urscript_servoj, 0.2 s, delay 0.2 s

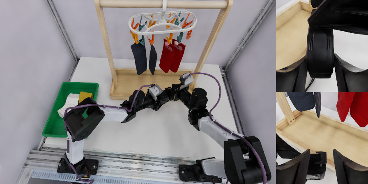R joints 13 78 35 37 -20 0, 388 -152 210, 83 55 -10, 55 -83 -4, 43. L joints -47 114 59 45 9 1, 357 -114 140, 55 -82 -16, -83 -56 1, 44. Camera -107 -13 889, 56 4 -83, 6 -100 -1
servoj([0.2337, 1.3652, 0.6028, 0.6438, -0.3528, -0.0031]) # right
rq_move(128) # right
servoj([-0.8194, 1.9963, 1.0313, 0.7919, 0.1639, 0.0198]) # left
rq_move(125) # left

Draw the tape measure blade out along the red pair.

servoj([0.2337, 1.3652, 0.6027, 0.6441, -0.3550, -0.0037]) # right
rq_move(255) # right
servoj([-0.8193, 1.9962, 1.0312, 0.7920, 0.1643, 0.0164]) # left
rq_move(255) # left
